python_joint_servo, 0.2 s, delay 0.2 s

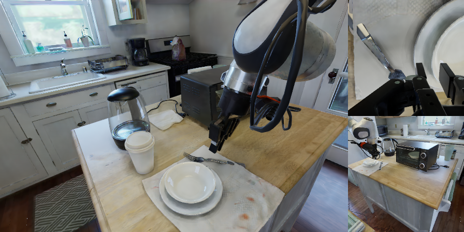R joints 0 12 12 -135 32 156 -23, 534 146 101, 13 31 -94, -14 95 29, 23. Camera 298 463 407, 71 -53 -46, -63 -78 -7
arm.servo_j([0.004, 0.214, 0.212, -2.359, 0.562, 2.715, -0.406])
arm.gripper.move(0.023)

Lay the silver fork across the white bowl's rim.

arm.servo_j([0.120, 0.357, 0.072, -2.141, 0.014, 2.516, -0.387])
arm.gripper.move(0.035)
